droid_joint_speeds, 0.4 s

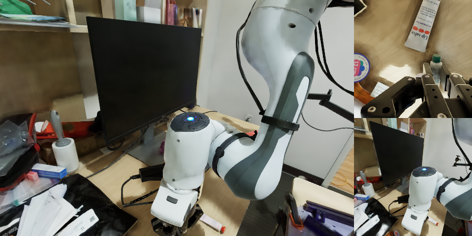R joints -28 26 38 -148 -56 163 -85, 379 147 16, -1 1 -100, -54 -84 -1, 17. Camera 248 398 507, 47 -76 -45, -82 -56 8

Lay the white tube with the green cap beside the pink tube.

[-0.03, -0.30, 0.12, -0.17, 0.58, 0.06, 0.90, 1.00]
